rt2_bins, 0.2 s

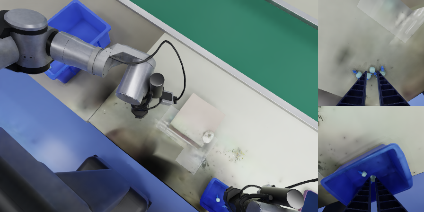R 236 -418 48, 0 0 -100, -39 -92 0, 11. L 328 20 25, 1 0 -100, -82 -57 -1, 22. Camera 196 -163 772, 23 17 -96, 61 -79 0

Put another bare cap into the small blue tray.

0 128 128 116 128 128 128 255 128 128 124 128 128 128 198
